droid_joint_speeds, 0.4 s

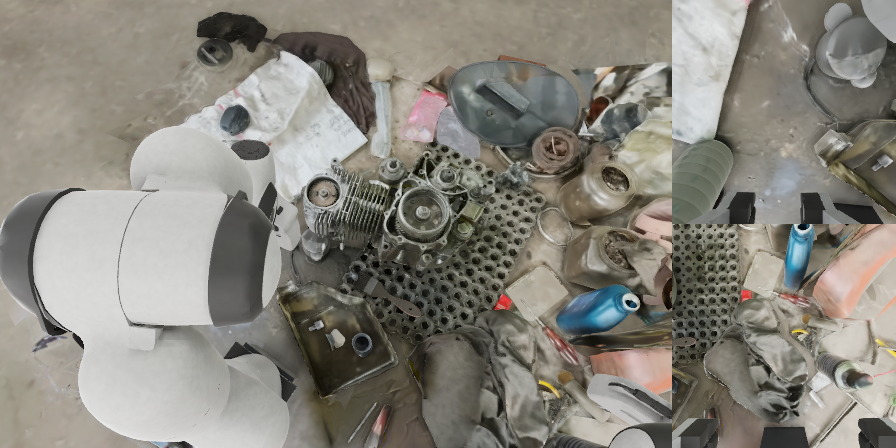R joints 0 -39 0 -159 0 121 45, 329 -271 446, 1 -1 -100, 0 -100 1, 77. L joints 9 10 21 -157 2 149 66, 273 449 196, -30 -8 -95, 15 -99 4, 25. Camera 145 140 1113, 27 18 -95, 57 -82 0

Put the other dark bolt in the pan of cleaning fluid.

[0.00, 0.00, 0.00, 0.00, 0.00, 0.00, 0.00, 0.01, 0.23, 0.33, 0.14, 0.62, -0.33, -0.16, -0.23, 0.65]
